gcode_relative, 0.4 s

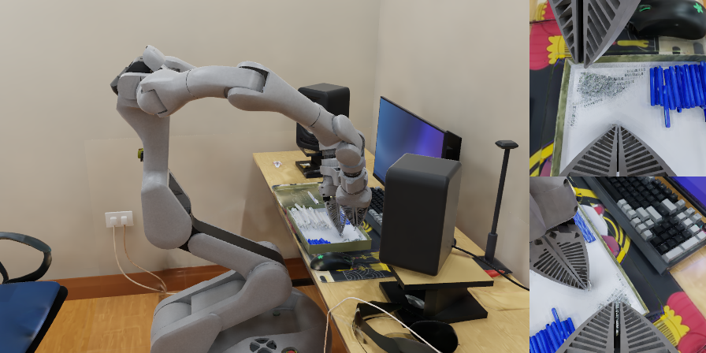R 607 -225 86, 22 42 -88, 89 -46 0, 4. L 577 -145 25, 6 -35 -94, -100 -6 -5, 0. Camera 108 -1759 819, 13 93 -34, 99 -13 0

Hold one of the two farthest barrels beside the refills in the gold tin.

T1 G91 G1 X0.0 Y0.0 Z0.0 A0.0 B0.0 C0.0 S1.0
T2 G91 G1 X-1.3 Y-4.0 Z15.6 A0.4 B-0.3 C0.1 S15.0
